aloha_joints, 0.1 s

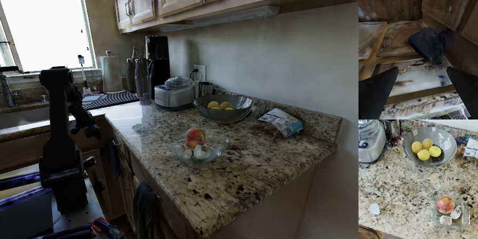R joints 78 140 102 -37 22 -101, 168 488 -44, 42 17 -89, 3 98 19, 84. Camera 17 -476 360, 53 77 -36, 82 -58 -3
[1.366, 2.439, 1.780, -0.642, 0.385, -1.761, 0.98]

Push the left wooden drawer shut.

[1.366, 2.435, 1.762, -0.634, 0.380, -1.763, 1.00]
